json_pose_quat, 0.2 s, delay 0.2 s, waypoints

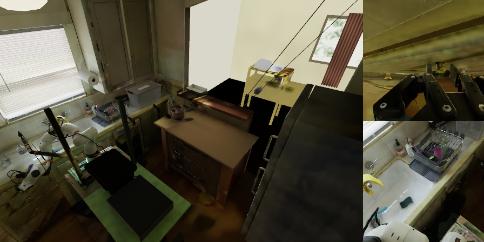R 254 652 32, 52 50 -70, 2 -82 -58, 29. Camera -1650 438 1621, 54 -62 -57, -75 -66 0
{"arm": {"position": [0.254, 0.652, 0.032], "rotation": [0.293, -0.918, 0.073, -0.257], "gripper": 0.029}}

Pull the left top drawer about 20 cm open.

{"arm": {"position": [0.150, 0.651, 0.034], "rotation": [0.294, -0.931, 0.056, -0.209], "gripper": 0.000}}
